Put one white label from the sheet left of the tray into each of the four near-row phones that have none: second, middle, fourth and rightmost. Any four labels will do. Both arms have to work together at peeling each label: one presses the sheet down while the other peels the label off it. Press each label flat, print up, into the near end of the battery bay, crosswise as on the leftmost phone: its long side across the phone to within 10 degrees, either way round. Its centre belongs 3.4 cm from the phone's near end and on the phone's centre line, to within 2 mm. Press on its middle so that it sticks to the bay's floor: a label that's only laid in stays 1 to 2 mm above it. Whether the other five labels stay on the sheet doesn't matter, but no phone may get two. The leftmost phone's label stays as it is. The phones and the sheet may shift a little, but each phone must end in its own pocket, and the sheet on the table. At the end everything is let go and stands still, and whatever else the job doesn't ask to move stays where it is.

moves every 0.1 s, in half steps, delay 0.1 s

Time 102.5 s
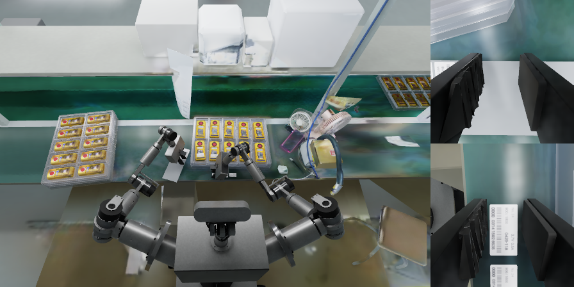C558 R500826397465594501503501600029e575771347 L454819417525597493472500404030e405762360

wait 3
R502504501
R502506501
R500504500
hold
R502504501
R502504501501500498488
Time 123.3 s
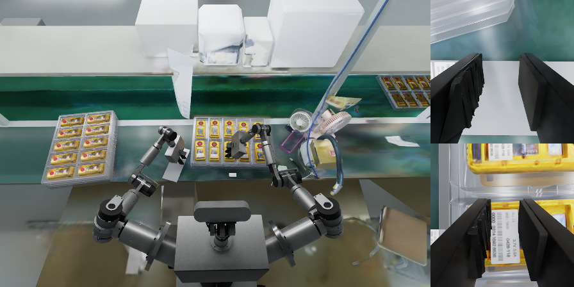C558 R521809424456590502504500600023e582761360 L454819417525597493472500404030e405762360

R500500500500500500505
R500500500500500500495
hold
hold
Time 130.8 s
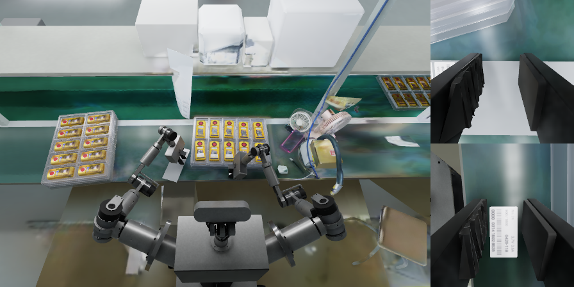C558 R527826398465594502505500600029e590780342 L454819417525597493472500404030e405762360

hold
hold
hold
R503502500500500500488
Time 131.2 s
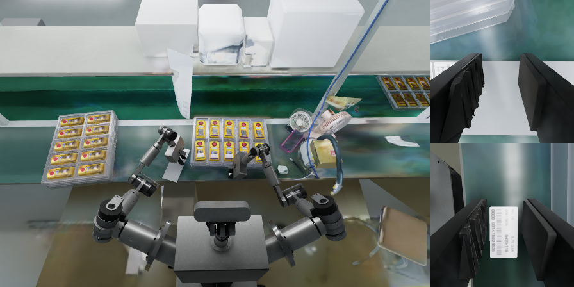C558 R527826398465594502505500600029e591780342 L454819417525597493472500404030e405762360

R503502500500500500488
R501502498500500500495
R500500500500500500495
R500502500500500500495
R501502498500500500505
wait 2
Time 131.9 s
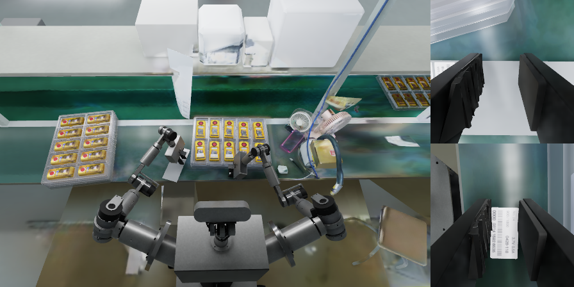C558 R527826399465594503505499600022e591780342 L454819417525597493472500404030e405762360

hold
R500490500500500500509
R500478500
R499472502
R499480502
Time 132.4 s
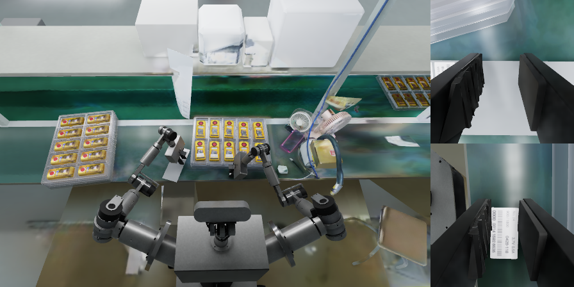C558 R527824397466594501504500600022e591779343 L454819417525597493472500404030e405762360

R500492500
hold
hold
hold
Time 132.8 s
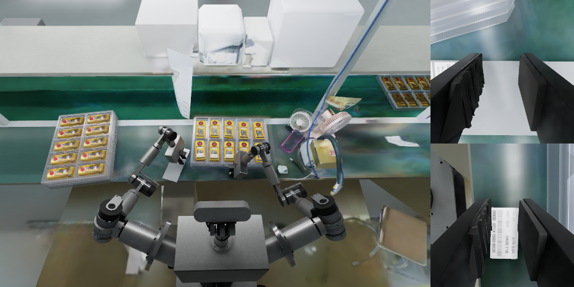C558 R527822397466594502504500600022e590778344 L454819417525597493472500404030e405762360

hold
R497472503e496492512
R496410505e487472535
R499368502e480460550
R499390504e483464540
R500452503e492484516
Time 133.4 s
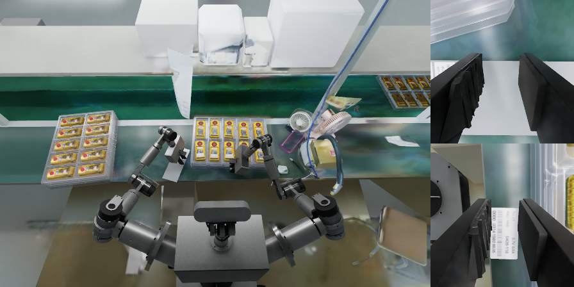C558 R527803397466594501504500600022e588774350 L454819417525597493472500404030e405762360

R499492502
hold
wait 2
R525506517e512500504
R581520556498502499500e543498514
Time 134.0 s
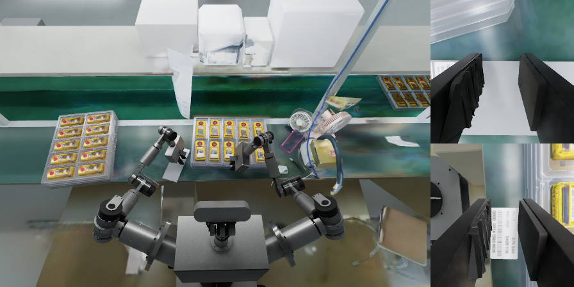C558 R528800398465594502504499600022e589772352 L454819417525597493472500404030e405762360

R643532590498506499500e575494525
R679534600498508499500e592490526
R671526582500508500500e586486521
R615514549e556490510
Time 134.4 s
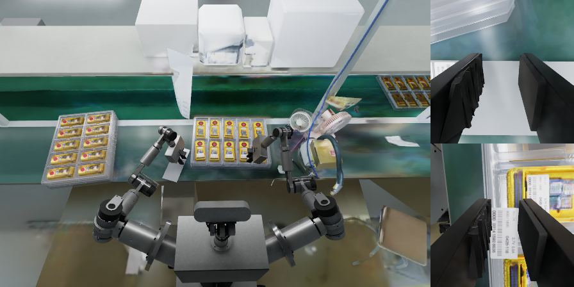C558 R558806416466594502507500600022e602771356 L454819417525597493472500404030e405762360

R547504518e523496503
R509500502
hold
hold
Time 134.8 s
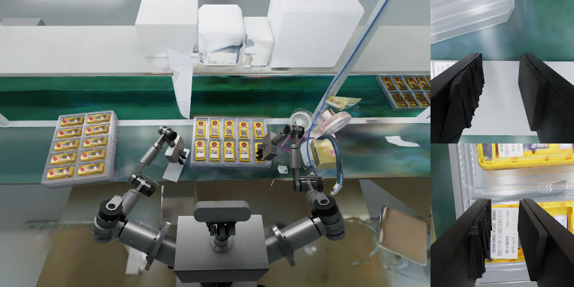C558 R568807421466594503509500600022e608769358 L454819417525597493472500404030e405762360

hold
R502502501
R502502501500496500500
R502502501
R503504503500496500500
R503504503
R503504503500496500500
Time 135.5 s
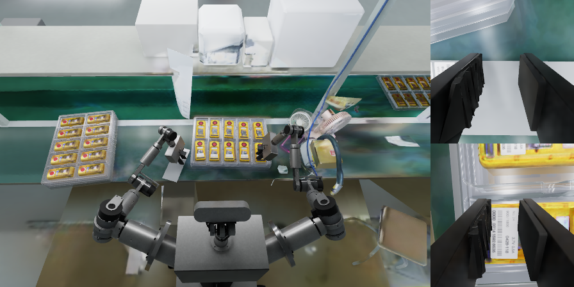C558 R569808420466594502506500600022e609769358 L454819417525597493472500404030e405762360

R502504504
R502502504500496500500
R503502503500494500500
hold
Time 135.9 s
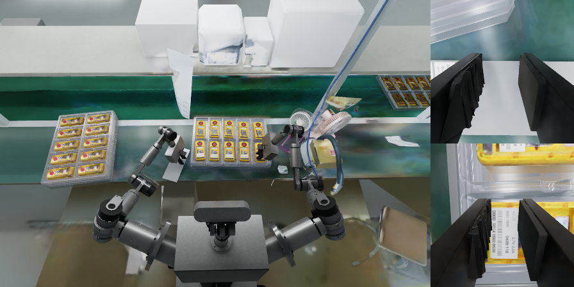C558 R569809421466594501504500600022e609769358 L454819417525597493472500404030e405762360

hold
hold
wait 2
R502502501
R504502501
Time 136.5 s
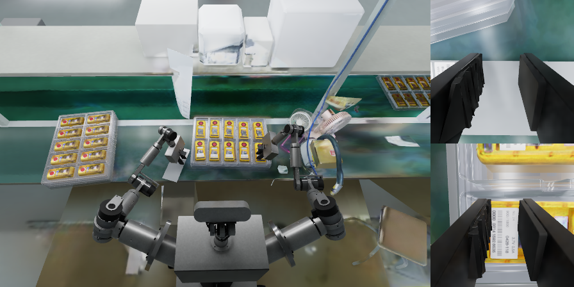C558 R569809421466594501503500600022e609768359 L454819417525597493472500404030e405762360

hold
hold
hold
hold
R500500500500500500514
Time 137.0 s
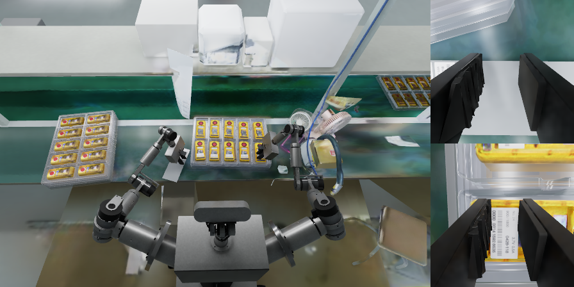C558 R569809421466594501503500600022e609768359 L454819417525597493472500404030e405762360

R500500500500500500505
R500500500500500500495
hold
hold
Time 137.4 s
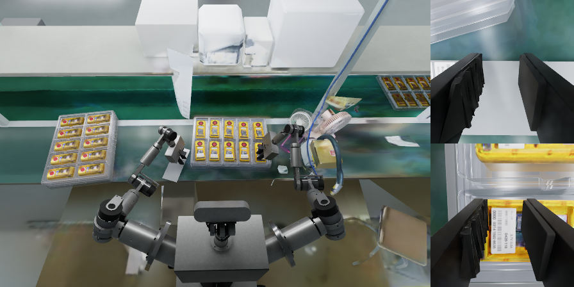C558 R570809421466594501502500600028e609768359 L454819417525597493472500404030e405762360

hold
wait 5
R500500500500500500471
R502500501500500500471
hold
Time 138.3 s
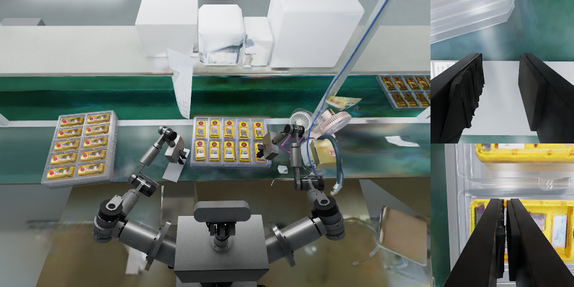C558 R570809421466594501502500600001e609768359 L454819417525597493472500404030e405762360

hold
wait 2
R503510497
R505520494
R503518497
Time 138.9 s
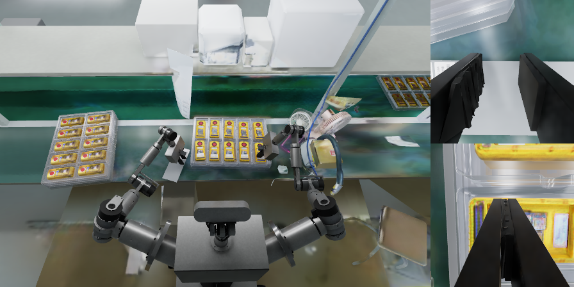C558 R570810421466594501503500600000e610769358 L454819417525597493472500404030e405762360

R500514500
R500508500
hold
hold
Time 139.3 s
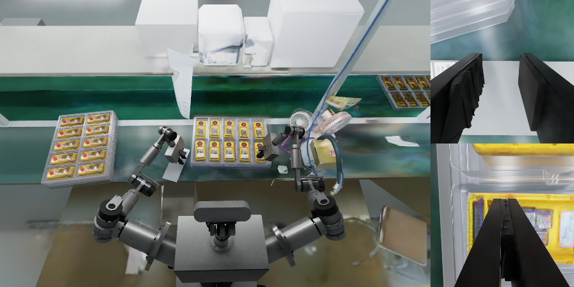C558 R570812422465594501503499600000e610769358 L454819417525597493472500404030e405762360

hold
R501490498
R501478498
R502474501
R500472503500500500530
R499472502500500500530
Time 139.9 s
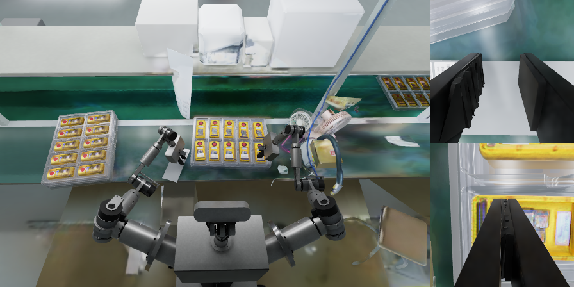C558 R570809421465594500502501600009e610768359 L454819417525597493472500404030e405762360

R499472502502500501510
R499472502
R500482500
R502494501
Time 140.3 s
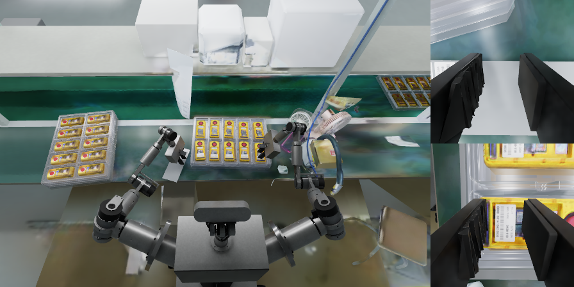C558 R570803421465594501502500600030e610767360 L454819417525597493472500404030e405762360

hold
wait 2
R502494491e500504497
R509478466e506512487
R521464437500500503500e513524474
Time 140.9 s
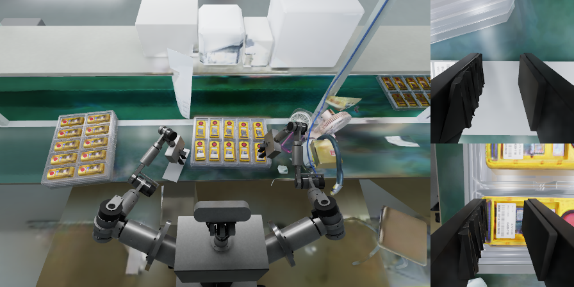C558 R571801419465594501502500600030e610767360 L454819417525597493472500404030e405762360

R531460417e518530465
R536464411e519528464
R536476418500502497500e515524469
R523486449e511514480
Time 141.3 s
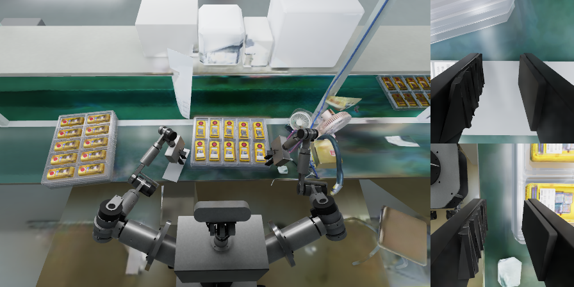C558 R578793402465594501502500600030e613772354 L454819417525597493472500404030e405762360

R508496481e505504494
hold
hold
hold
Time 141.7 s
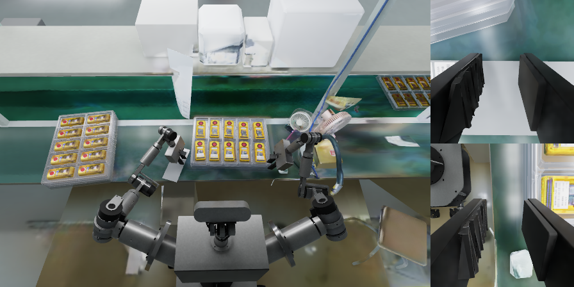C558 R580792397465594501503500600030e615774351 L454819417525597493472500404030e405763359

hold
L504508485502502501500e498512490
L512524450e491536467
L515532422e485552449
L511526432e487542456
L504512470e495518481
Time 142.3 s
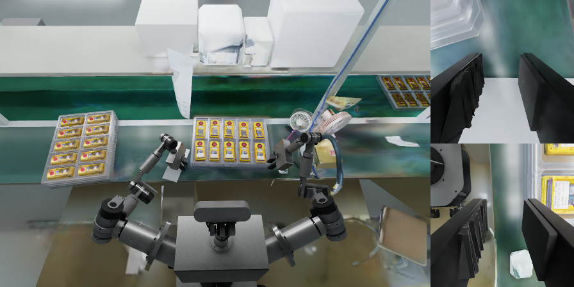C558 R580792397465594501503500600030e615774351 L456823406524597494472501404030e403769354

L498506493
hold
hold
hold
L500502500500500500540
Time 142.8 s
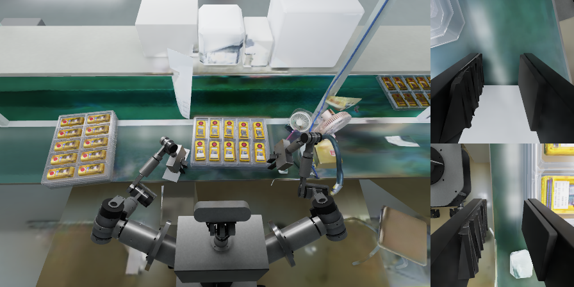C558 R580792397465594501503500600030e615774351 L456824404524597493472500404030e402771351

L501504498498500499540
L500506500500500500516
L500506500
L501504498
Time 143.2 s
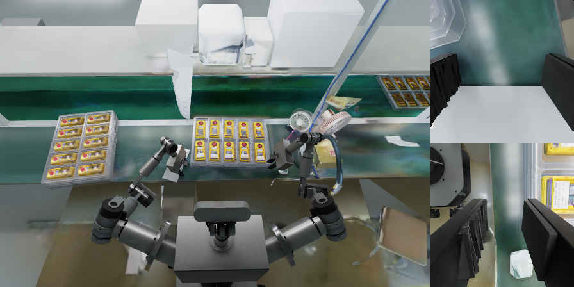C558 R580792397465594501503500600030e615774351 L456824404524597494472501404070e402771351

L501504498
L501506498
L500506500
hold
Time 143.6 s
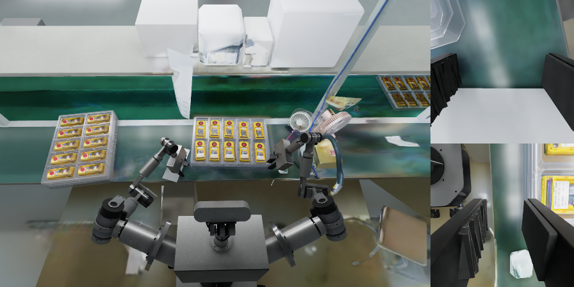C558 R580792397465594501503500600030e615774351 L457825404524597494472501404071e403772351

hold
hold
L500504500
L500506500
L500504500
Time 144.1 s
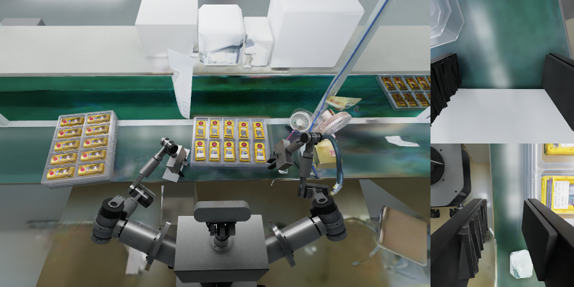C558 R580792397465594501503500600030e615774351 L456825404524597494472501404071e403772351

L500504500
hold
hold
hold
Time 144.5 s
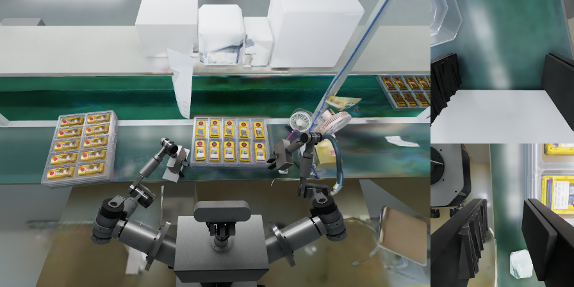C558 R580792397465594501503500600030e615774351 L456826404524597494472501404071e402772350

hold
L497500500
L493500502
L487500510500504500500
L482500516500508500500
L481500520500508500500
L481500520500508500500
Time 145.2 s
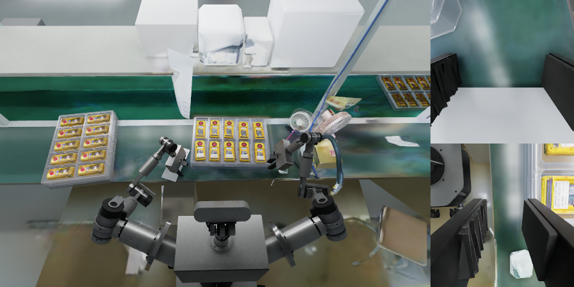C558 R580792397465594501503500600030e615774351 L454827406524597492467501406071e402771352

L485498516
L485498516500504500500
L482500519500508500500
L481500520500508500500
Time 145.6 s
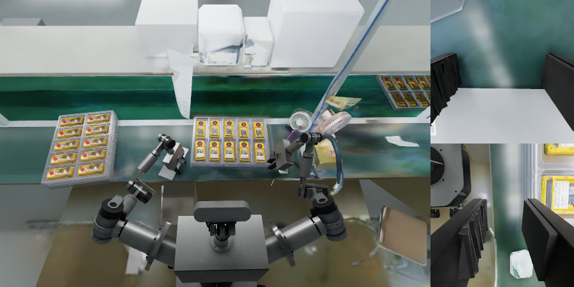C558 R580792397465594501503500600030e615774351 L451827409524597491463501407071e401768354

L482498522500508500500
L489498514
L489498514500506500500
L484500520500508500500
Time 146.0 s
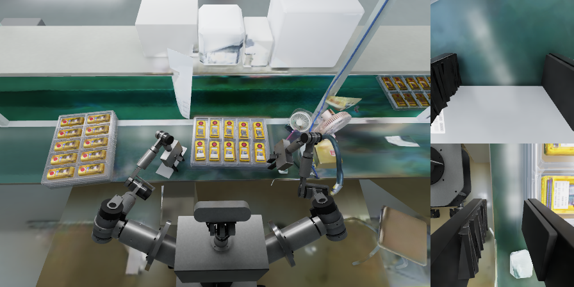C558 R580792397465594501503500600030e615774351 L447827413523597490458501409071e400765358

L484498523500508500500
L485498524500510500500
L490498515
L487498507500504500500
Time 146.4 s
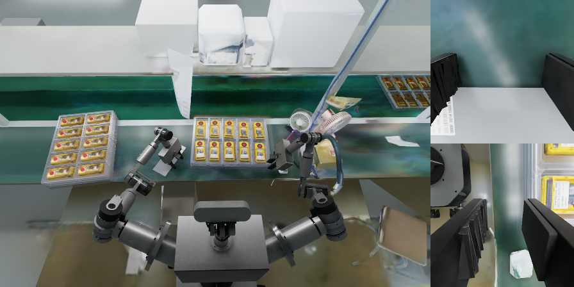C558 R580792397465594501503500600030e615774351 L444826417523597488452501412071e401761361

L478500508500508500500
L474500510500510500500
L480500509500508500500
L483498512500500500500
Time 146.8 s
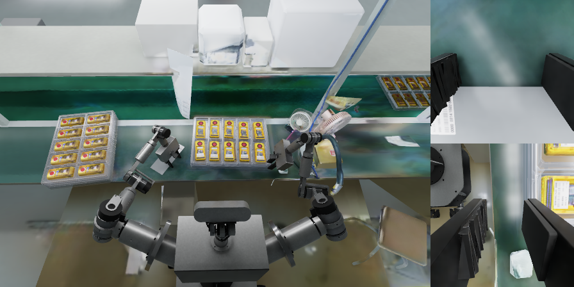C558 R580792397465594501503500600030e615774351 L440827419522597487447501415071e400759363

L479498516500492500500
L478500518500492500500
L480500515500494500500
L480500515500492500500
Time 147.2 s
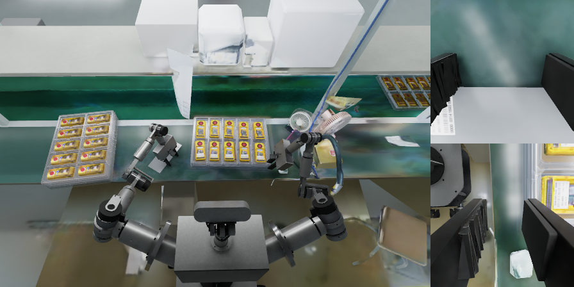C558 R580792397465594501503500600030e615774351 L436827422522597488450501413071e399757364

L479500516500492500500
L476500517500492500500
L479500514500492500500
L479500514500492500500
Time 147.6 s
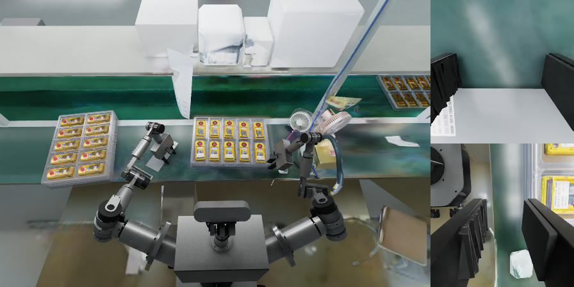C558 R580792397465594501503500600030e615774351 L432827426524597489456501410071e398755365

L477500515500492500500
L477498515502494501500
L479498514502494501500
L487500507
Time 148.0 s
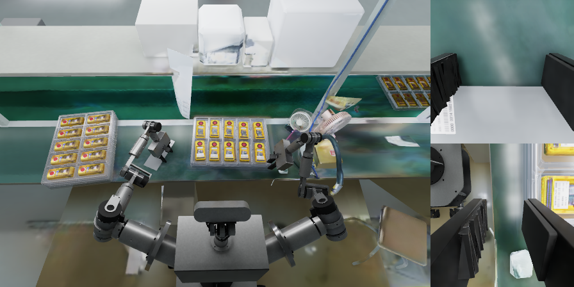C558 R580792397465594501503500600030e615774351 L428827429524597491460501408071e397753366

L489500507500496500500
L487500507500496500500
L485500509500496500500
L485500509500494500500
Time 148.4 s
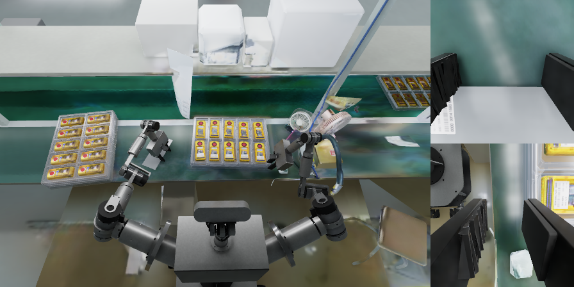C558 R580792397465594501503500600030e615774351 L424827431524597492464501407071e396752367

L487500507
L488500506500496500500
L491500505
L495500503
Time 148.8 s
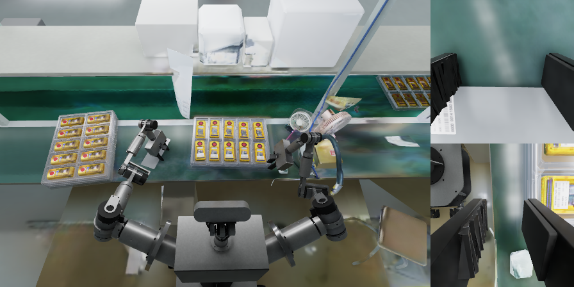C558 R580792397465594501503500600030e615774351 L422827432524597492467501406071e395751368

hold
hold
L500488500
L501476498
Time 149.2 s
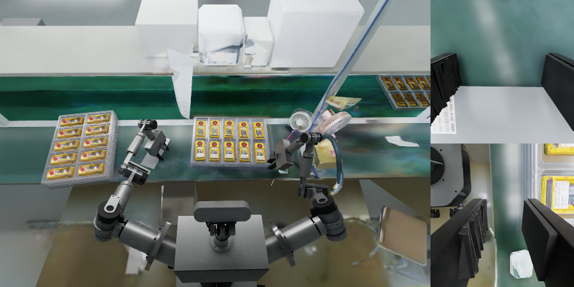C558 R580792397465594501503500600030e615774351 L421826432524597493467501406071e395750368

L503474500
L503480500
L502492501
hold
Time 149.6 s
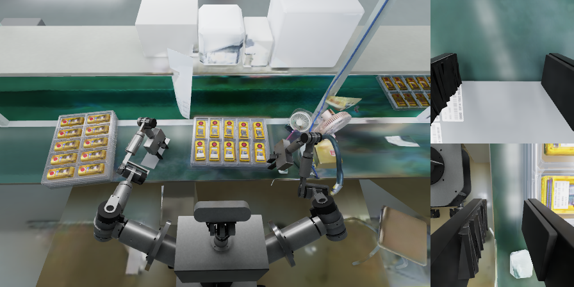C558 R580792397465594501503500600030e615774351 L421822432524597493467501406071e394750368

hold
hold
hold
L503492497e498500499
L506474489498500499500e493504497
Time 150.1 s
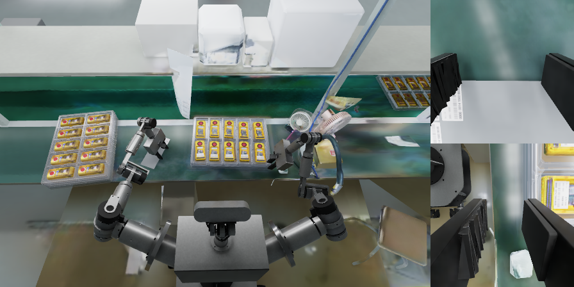C558 R580792397465594501503500600030e615774351 L421822432523597493467501406071e394750368

L507454482498500496500e487506494
L505436475e479510491
L498428467e478512490
L491426464e478510490
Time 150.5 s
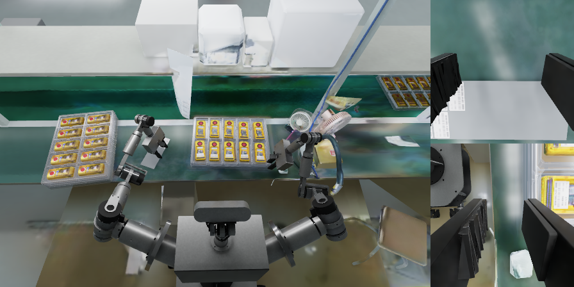C558 R580792397465594501503500600030e615774351 L422810427525597492467500406071e391752366

L483436463500500503500e479508491
L484450472e484506492
L488470483e489504494
L494488495e495502496
